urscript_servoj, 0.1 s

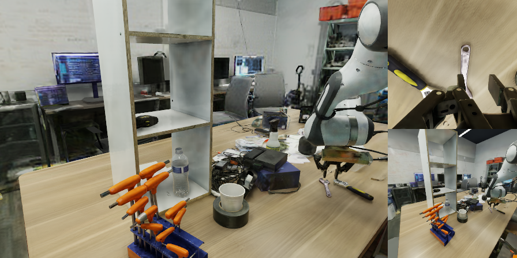R joints -28 34 -17 -116 10 165 6, 454 -486 96, 11 -26 -96, 83 55 -5, 36. Camera 90 445 543, 78 -56 -29, -59 -81 0
servoj([-0.4910, 0.6020, -0.2976, -2.0270, 0.1803, 2.8793, 0.0961])
rq_move(150)

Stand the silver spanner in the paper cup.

servoj([-0.5442, 0.6857, -0.2546, -1.9401, 0.2008, 2.8696, 0.0794])
rq_move(148)
